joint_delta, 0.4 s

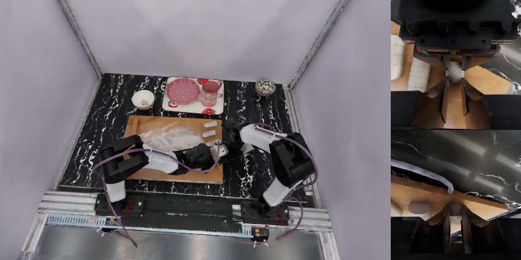R joints 29 98 54 -47 -8 92, 211 -121 30, -7 13 -99, -90 -44 1, 19. L joints -65 105 46 24 0 -1, 197 -94 37, 37 -73 -58, -89 -45 0, 18. Camera -162 1 934, 51 0 -86, 4 -100 2

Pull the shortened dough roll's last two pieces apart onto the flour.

R465485523456502467481 L498346419426498499482
